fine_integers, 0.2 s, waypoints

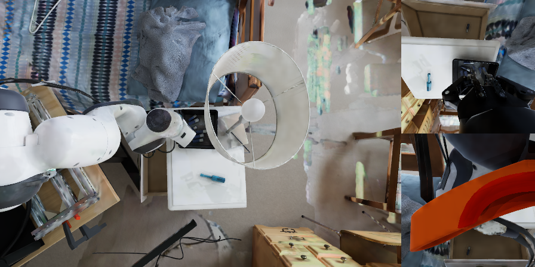R 516 -194 179, 15 -3 -99, 47 88 5, 25. Camera 501 -345 1230, 6 9 -99, 84 -54 0
51605,-19355,17853,7374,29016,175,2472

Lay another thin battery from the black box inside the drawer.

53318,-20601,17253,7426,29179,292,2447
